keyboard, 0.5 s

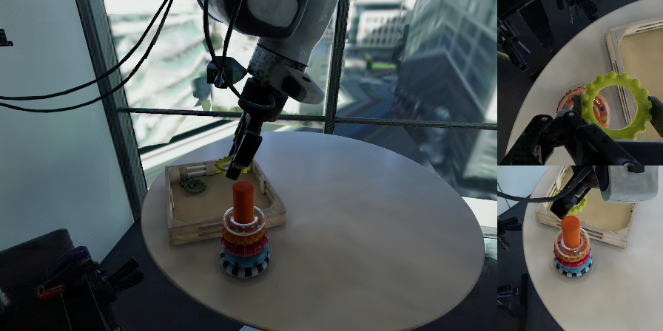R -35 267 487, -42 91 -3, -3 1 100, 66. Camera 487, -1 48 88, 100 1 0

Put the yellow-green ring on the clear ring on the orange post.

> d11 f4 s16 x40
